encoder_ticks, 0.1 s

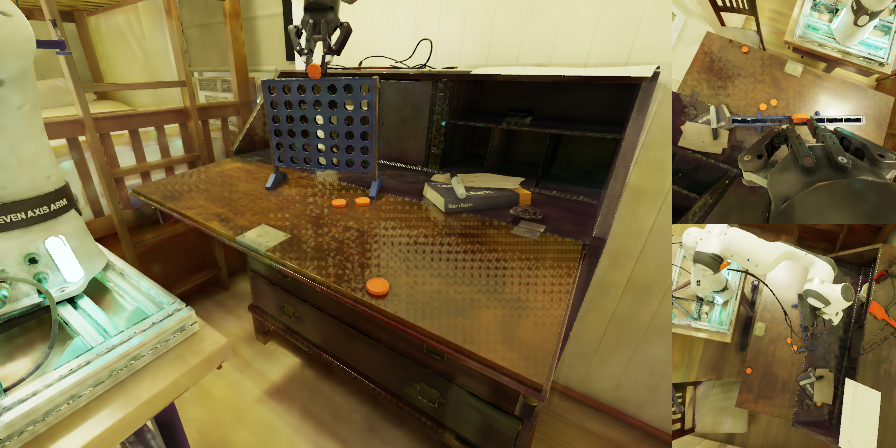R joints 7 12 -18 -100 -8 92 -27, 507 -138 261, -35 -14 -92, -32 95 -2, 30. Camera -79 -630 269, 72 54 -43, 60 -80 -1
2124,2183,1847,911,1953,3092,1736,30

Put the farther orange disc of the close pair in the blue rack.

2117,2192,1853,920,1948,3091,1738,0
